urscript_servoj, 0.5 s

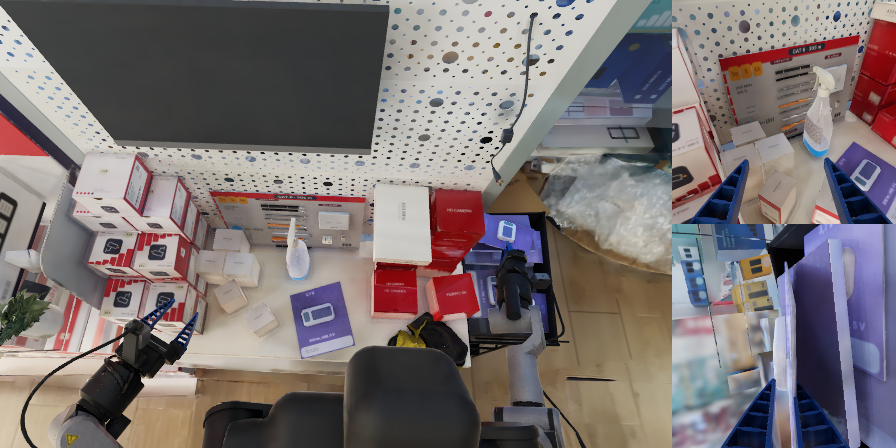R joints -12 -32 -1 -73 -2 15 31, 539 -441 52, 89 -20 -42, -40 9 -91, 13. L joints 26 23 68 -123 -66 -82 -37, 244 400 320, 87 -41 -26, -43 -90 1, 59. Camera 78 55 1200, 41 2 -91, 5 -100 0
servoj([-0.2090, -0.5592, -0.0212, -1.2779, -0.0432, 0.2597, 0.5357]) # right
rq_move(223) # right
servoj([0.4453, 0.3975, 1.1915, -2.1411, -1.1437, -1.4338, -0.6534]) # left
rq_move(105) # left

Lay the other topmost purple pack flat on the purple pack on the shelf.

servoj([-0.1896, -0.5431, -0.0440, -1.3089, -0.0276, 0.2655, 0.5319]) # right
rq_move(255) # right
rq_move(103) # left
